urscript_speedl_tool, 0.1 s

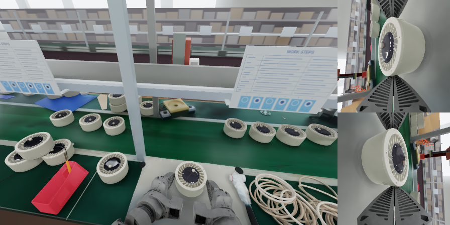R 181 585 335, 3 45 89, 10 -89 44, 0. L 23 590 372, 37 45 81, -11 89 -45, 0. Base. Camera 648, 0 55 84, 100 -1 0

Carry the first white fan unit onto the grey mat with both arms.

speedl(in_tool([0.021, -0.051, 0.004, 0.05, 0.06, -0.01]), a=5) # right
rq_move(255) # right
speedl(in_tool([0.026, 0.025, 0.011, 0.05, 0.05, 0.01]), a=5) # left
rq_move(255) # left
set_base([0.000, 0.000, 0.00])
